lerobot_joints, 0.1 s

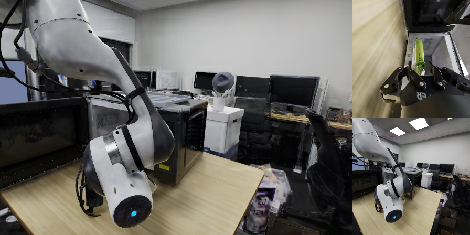R joints -10 41 -29 -124 95 79 -69, 529 -92 82, 56 82 -13, 7 11 99, 56. Camera 144 -597 373, 78 57 -24, 60 -80 6
{"j1.pos": -10.4, "j2.pos": 40.8, "j3.pos": -28.5, "j4.pos": -123.9, "j5.pos": 95.2, "j6.pos": 78.7, "j7.pos": -69.3, "grip.pos": 64}

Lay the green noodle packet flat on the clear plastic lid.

{"j1.pos": -8.8, "j2.pos": 39.4, "j3.pos": -27.8, "j4.pos": -125.2, "j5.pos": 98.5, "j6.pos": 82.0, "j7.pos": -68.4, "grip.pos": 63}
